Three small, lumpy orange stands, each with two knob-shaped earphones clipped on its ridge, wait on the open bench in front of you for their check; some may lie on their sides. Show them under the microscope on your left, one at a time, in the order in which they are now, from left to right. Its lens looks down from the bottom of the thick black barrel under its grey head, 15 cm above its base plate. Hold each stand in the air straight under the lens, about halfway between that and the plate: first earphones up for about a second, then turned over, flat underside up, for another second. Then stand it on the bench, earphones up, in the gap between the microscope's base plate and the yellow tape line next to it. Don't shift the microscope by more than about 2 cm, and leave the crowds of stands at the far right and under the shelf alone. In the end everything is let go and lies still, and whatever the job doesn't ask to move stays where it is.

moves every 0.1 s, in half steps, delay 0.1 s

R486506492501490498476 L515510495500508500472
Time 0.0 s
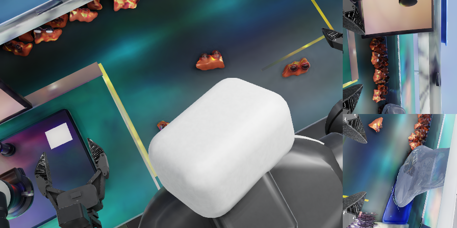C581 R596734351438558553564499577093e618715238 L446732276468524592595503532092e502681145

R474510485500478496476 L531522489501516498472
R445524466498456490480e556466506 L563550474499532497476e418478472
R423532452499438487491e574458520 L591570465501546498489e392482472
R412542441497426486500 L599580461499550497500
R408544440497424486500 L590576462498544495500
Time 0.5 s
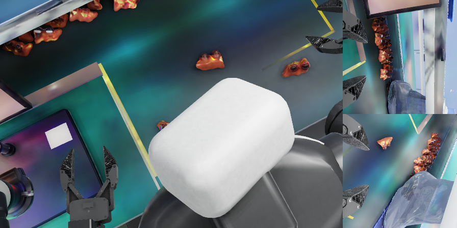C581 R583738343427563529532494595070e627710242 L461741272493522597600502507065e489679142

R407544441498424484500 L559548477500530496500
R406542441498424484500e557466602 L537532485499518497500
R406540441502422486500e551462621 L518512494500508500500
R406540439502422486500 L507506499
R407540441504424486500
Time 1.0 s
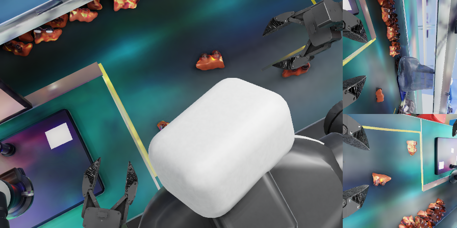C581 R560748328434573479464494593070e639703266 L472750267512523596599500487064e482681142

R407538443507422490500
R409538444508422490500e454490650
R408536446510422491500e422510634
R410536447512422492500
R403534448513422495500
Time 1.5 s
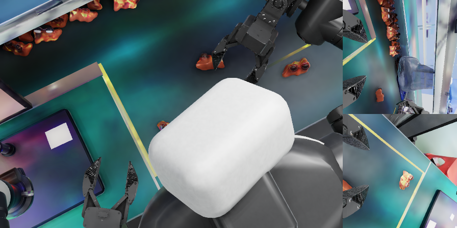C581 R538758314468580450412495548070e628702299 L472750267512523596599500487064e482681142

R398532448514424497500e354538573
R400532449515424500500e350520567
R406534450516422498500
R404536449515422495500
R415532455514430497500e342466546
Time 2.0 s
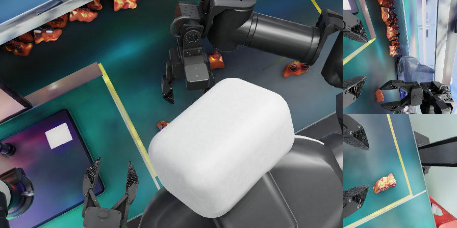C581 R514767300506587451402495480070e592710314 L472750267513523596599500487064e482681142

R428528465514438497500
R453522478510458496500
R468514484507476499500
R488508497504490500500e473478512
Re489480515
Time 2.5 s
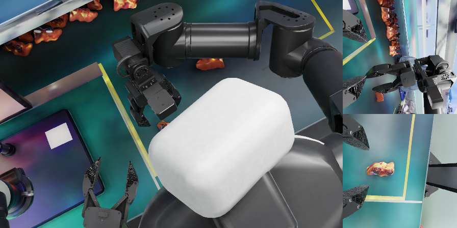C581 R500772293523591465418499443070e565705318 L472750267513523596599500487064e482681142

R504500506
hold
hold
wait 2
R505512493
R509526484498498499500
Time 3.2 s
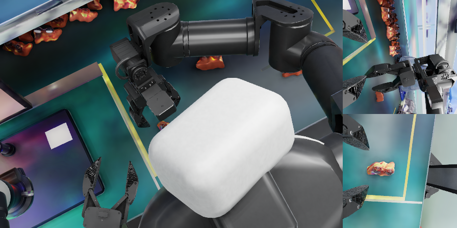C581 R500773293524591466418500442070e564703320 L472750267513523596599500487064e482681142

R517544475e499498502
R519556471e500496504
R523554481
R519548486
R514534488
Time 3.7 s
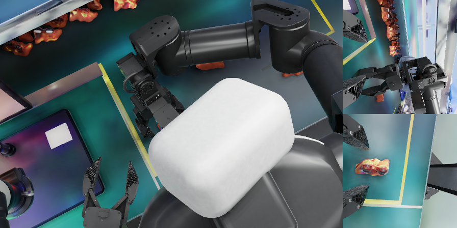C581 R503784287524591465419499442070e565703320 L472750267513523596599500487064e482681142

R508522490e492486510
R502510494e490482513
R503502508
hold
hold
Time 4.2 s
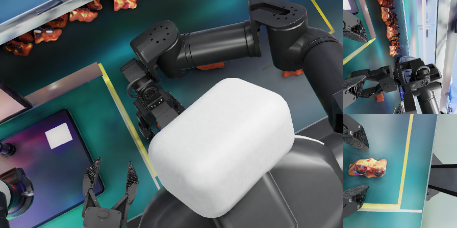C581 R504787286524591465419499442070e564702321 L472750267513523596599500487064e482681142

hold
R500502500501500498460
R503502499501500498460
R501502498500500500460
R500502500500500500460
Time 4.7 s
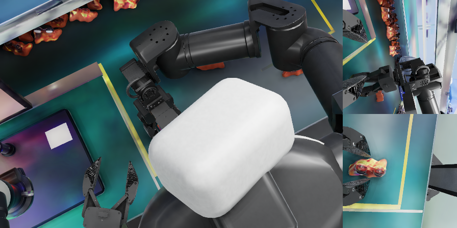C581 R504787286525590465419500442040e564702321 L472750267513523596599500487064e482681142

R500502500500500500465e496492505
R502502501500500500465
R502502501500500500465
hold
hold
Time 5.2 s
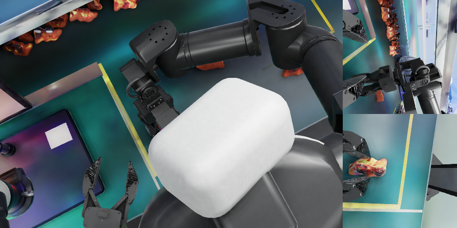C581 R504787286525590465419500442036e564701322 L472750267513523596599500487064e482681142

R503490503 L500498500
R505480504 L499498497
R506456511
R506438518
R513434531501518503490e546458541 L514502513500504500500
R520440541502534501490e570454545 L528504527500508500500
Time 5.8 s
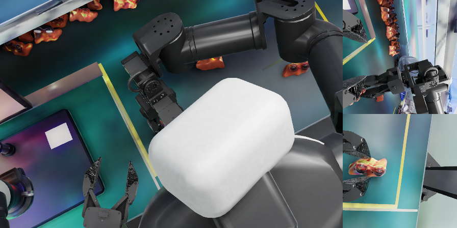C581 R506779288524590464417500444036e569698325 L473750267513523596599500487064e481682142

R532450557502550501490 L558506557503518499500
R534456558499564502490 L584508579503526499500
R540460565499572502490 L597506595503528499500
R539460562499572502490 L601504599503528499500
R539460562499570502490 L603502600504530500500
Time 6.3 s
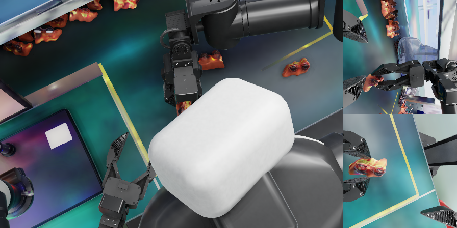C581 R514768303503591458400500495036e595690330 L490754284530524592595500469064e478695149

R537460561499570502490 L605502601504530500500
R534466553499564502490 L597504595503526499500
R532468548499556502490e573482470 L590504590503524499500
R522478531500538500490e549492477 L570506575503516499500
R512484518500524500490 L553506566503508499500
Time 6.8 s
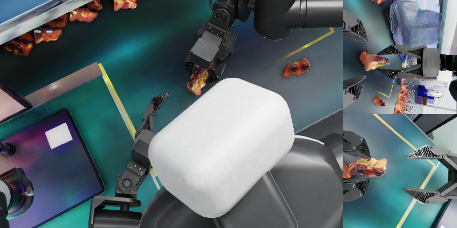C581 R523760318479591463413500550036e618683325 L514756306550523583585501448064e476716168

R503490503499510502490 L540510549
R499496502 L532508544
R496498498 L522508531e486516533
R496498498 L515504521e477510523
R496496498 L508504506
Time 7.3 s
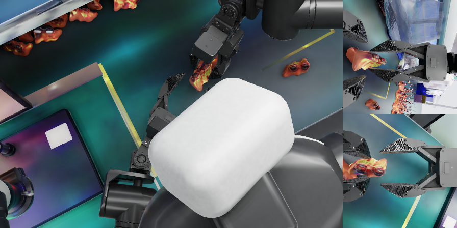C581 R524759319476591465417500556036e621682324 L521758317552522582584501446064e478723179

R496496498 L504500502
hold
hold
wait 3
L502500501500500500460
L502500501500500500460
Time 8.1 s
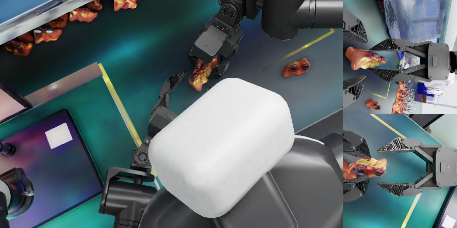C581 R524759319476591465417500556036e621682324 L522759318553522582584501446061e476723180

L502500501500500500460
L502500501498500499462
L502500501498500499462
L502500501500500500462e490500502
Le490500502
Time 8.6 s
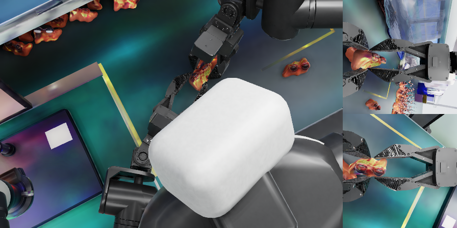C581 R524759319476591465417500556036e621682324 L522759318552523582584500446038e476723180

hold
hold
hold
R501500498500500500534
R503500499500500500534
R502500501500500500530
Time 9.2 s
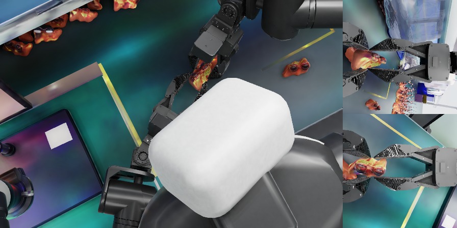C581 R524759319476591465417499556046e621682324 L522759318552523582584500446038e475723180

R503500503500500500515
R507488509500500500505 L482502490500496500490
R511474515 L468504478500490500490
R518464529499510497500 L434510450500478500490
R525460539497520497500 L408512431498468499490e491448418
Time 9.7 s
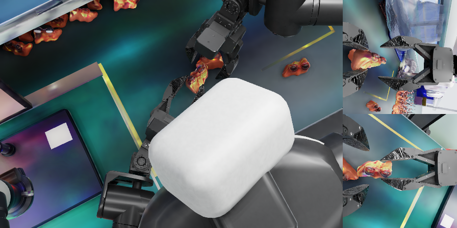C581 R525755321476590464418500557067e623680324 L518759315548521585587500450038e475721176

R534504549494542493500 L392520416496464500490
R537548552490560492500 L391516415497464501490
R544574549486568487500 L389518412498464499490
R544574551486570487500 L388520411498464499490
R540566545487562490500e511526479 L386524411496462500490
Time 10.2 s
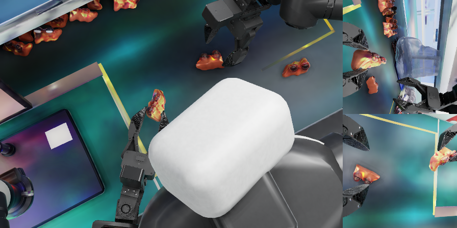C581 R533762333466590471452511587068e628678320 L492761296520521596598499480038e475707158

R538558540489554491500e507530479 L386522411496462500490
R521540526492538494500 L388518411497464501490
R513526516495522496500 L388520411497464501490
R505512509498510499500 L385518412497464501490e530468480
R502504501 L384516414497466501490e527474483
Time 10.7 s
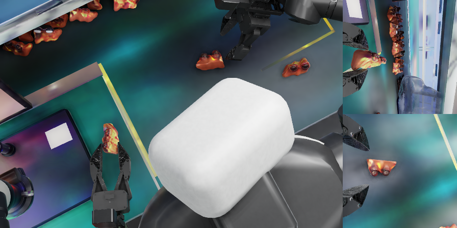C581 R539773341462590477486519597068e629683317 L464764274488521597599499512038e480696149

L383514416497466501490
L383514416497468501490
L383514416497470501490
L383512418497472503490
L396510428497474501490
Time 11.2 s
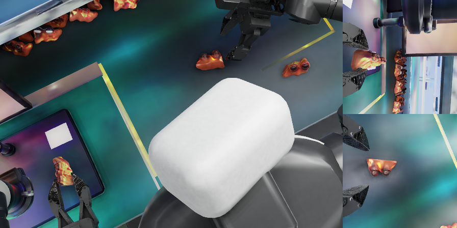C581 R539773341462590477487519597068e629683317 L435767254462522590592498540038e483692147

L408508435499478502490
L437504454499486502490
L456502471499490502490
L481498490
L491498496
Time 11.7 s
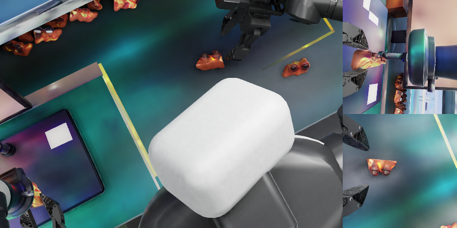C581 R539773341462590477487519597068e629683317 L418769242449523583585499553038e482691146

L496498500
L496498500
L496498498
L496498498
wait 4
R495514496
R490528492501502498500
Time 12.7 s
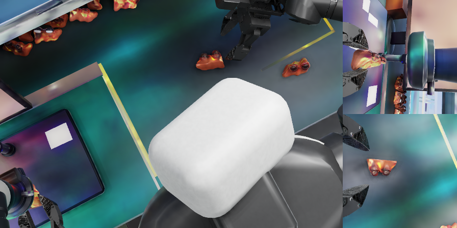C581 R539773341462590477487519597068e629684317 L417769242448523583585499553038e482691146

R482548486
R479560483501504498500
R479556483
R484548482
R489534491
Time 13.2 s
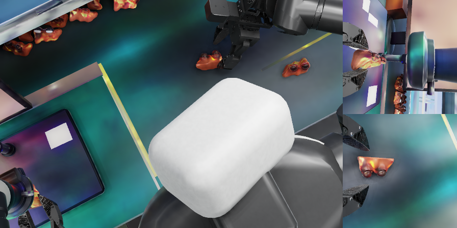C581 R535784338462590479490518598068e625690316 L417769242448523583585499553038e482691146

R494522493
R496510498 L496498498490504519490
R498506499 L493496497479508539490
L483496493465512561490e499506502
L480498491455516581490e499504502
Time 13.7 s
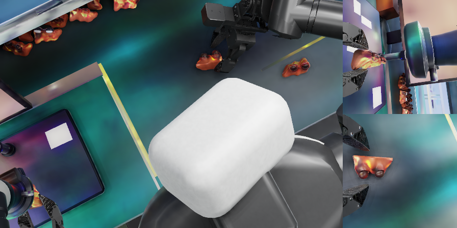C581 R534788337462590479490518598068e623692316 L417768242448521583585523547038e484692147

L478496491451518590490
L476492490450518594490
L478484495449516596490
L482478497451516596490e511488494
L490476498451514595490e508486492
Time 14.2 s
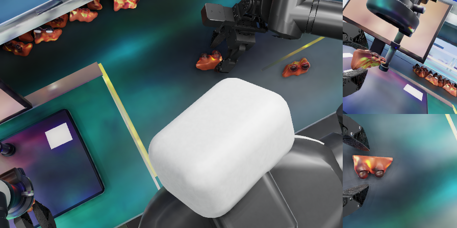C581 R534788337462590479490518598068e623692316 L413766240447516583537593506038e487693147

L502480505448516593490
L510482508450514594490
L510482507450512594490
L511486509450510592490e502520512
L511490509450508594490e486524512
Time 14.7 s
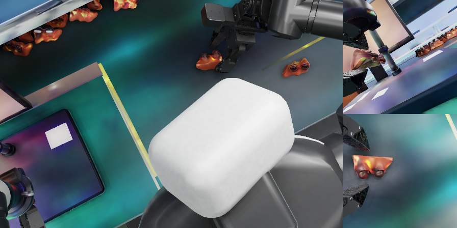C581 R534788337462590479490518598068e623693316 L413761241446510584451578460038e492694149

L522496514451510590490
L519500510453506586490
L509502504465502563490e493526517
L500500500477500545490e476512505
L507502505489504521490
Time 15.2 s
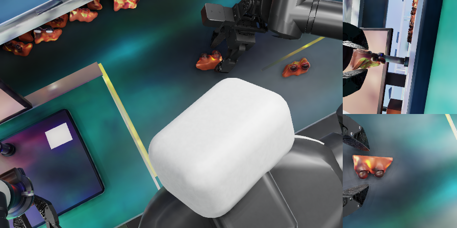C581 R534788337462590479490518598068e623693316 L417759243446504584416506445038e492700153

L504504502
hold
L505500504
L505500504
L505500504
hold
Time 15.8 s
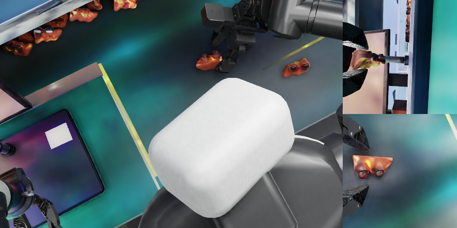C581 R534788337462590479490518598068e623693316 L418760243446504584416500446038e490701153

hold
hold
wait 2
R500500500500500500460
R500502500500500500460
R500502500500500500460 Le482494492
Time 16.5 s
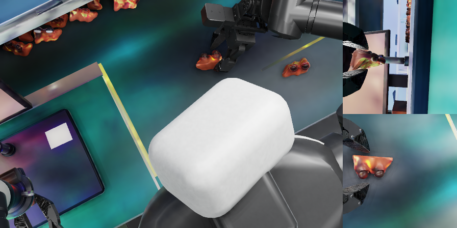C581 R533788337462590479490518598054e623693316 L418760244446504584416500446038e490701153

R500500500500500500460 Le482494492
R500500500500500500460
R500500500500500500460
L497500497
hold
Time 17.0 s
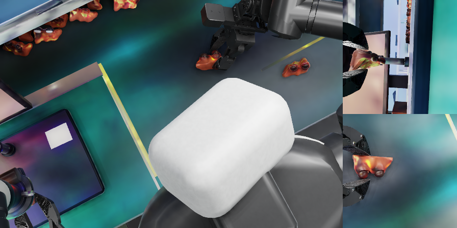C581 R533788337462590479489518598046e623692316 L418760244447503585415500447038e488700152

R499490497 L506500502507498488490
R500478496 L512502507514498473490
R496454490 L533504518530498445490
R494436489500498500490 L546504524541496424490e466468477
R489430485503482503490 L561506535548496412490e464466476
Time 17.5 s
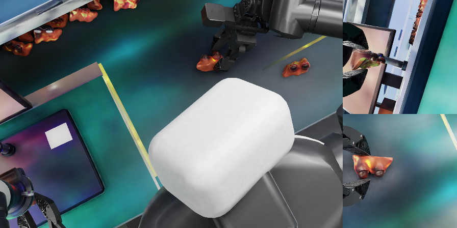C581 R534783335463590478490519598046e624690317 L419760244444506583423532445038e486697150

R489434485507470505490 L563508535550496408490
R494446482510452507490 L564504540551494409490
R495454481512438507490 L561502541553494410490
R500462480515432506490 L560502547553492410490
R497462481514430508490 L559504551551488411490
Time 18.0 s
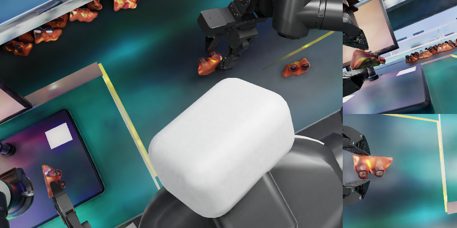C581 R531769330468590471451510587046e626684320 L433763252446514583484595474037e481691146

R498466484510438507490e493498506 L560504558553486411490
R499472491511448505490e491504505 L560506564553484411490
R495480491507464505490 L557508570553484411490
R497486497506478502490 L560508573553484411490
R500494500502490501490 L558516574549482414490
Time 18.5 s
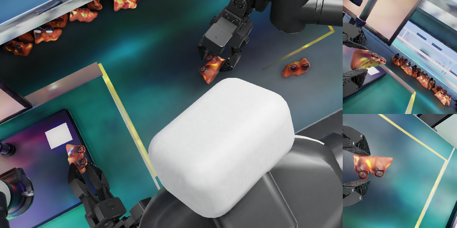C581 R531762326478592467417501556046e624683321 L447767266447519583562575522037e484697150

R498496499 L557520576548482416490
L541532587540486430490
L524546597532490444490e492578575
L503554606523492462490e475580589
L494558608515496474490
